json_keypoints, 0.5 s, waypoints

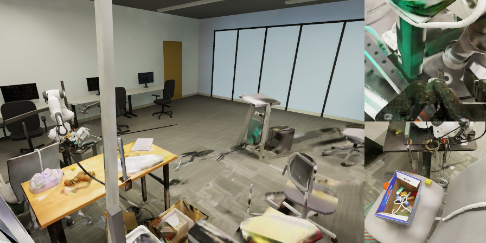R 123 217 -97, -53 47 -71, 68 74 -2, 33. Camera 2013 1873 1003, -93 -17 -34, -18 98 0
{"arm": {"points": [186.5, 160.8, -11.2, 105.6, 197.3, -96.1, 141.3, 236.0, -97.1]}}

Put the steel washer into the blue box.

{"arm": {"points": [172.9, 167.3, -36.5, 93.9, 201.6, -124.1, 129.0, 241.1, -124.4]}}
